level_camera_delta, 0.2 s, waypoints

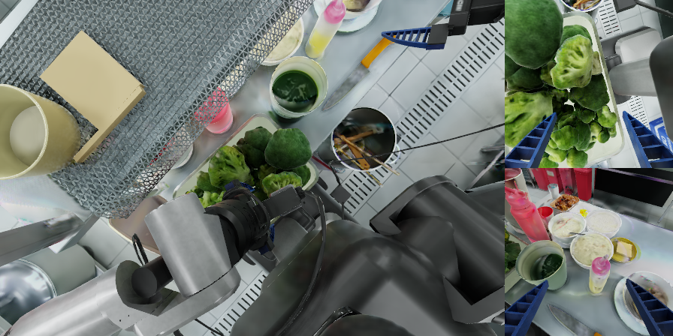R 273 463 290, -80 57 19, 22 -1 98, 102. L 23 549 -102, 32 95 0, 48 -16 -86, 84. Camera 760, 1 100 -2, 100 -1 0

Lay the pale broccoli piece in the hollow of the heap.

L503500504500503500499
